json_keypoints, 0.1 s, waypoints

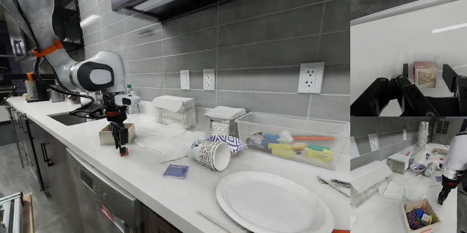R 393 101 27, 0 0 -100, 12 99 0, 52. Camera 152 -517 294, 62 75 -23, 76 -65 -4
{"arm": {"points": [393.5, 100.8, 146.6, 388.7, 65.0, 26.6, 397.3, 136.7, 26.6]}}

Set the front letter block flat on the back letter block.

{"arm": {"points": [393.5, 101.8, 171.5, 388.9, 66.0, 51.5, 397.3, 137.7, 51.5]}}
